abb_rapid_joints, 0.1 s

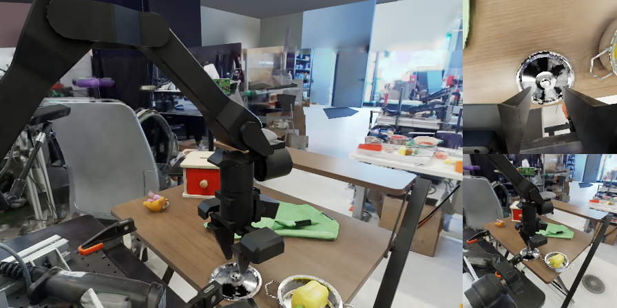R joints -10 126 81 -45 0 0, 382 -67 45, -1 -1 -100, -17 -99 1, 40. Camera 89 -367 368, 66 70 -28, 73 -69 0
MoveAbsJ [-9.7,126.2,80.9,-45.2,0.4,0.1], vmax, fine, tool0;
g_MoveTo 40.3;

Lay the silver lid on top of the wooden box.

MoveAbsJ [-9.7,128.2,80.6,-43.1,0.0,-0.1], vmax, fine, tool0;
g_MoveTo 40.6;
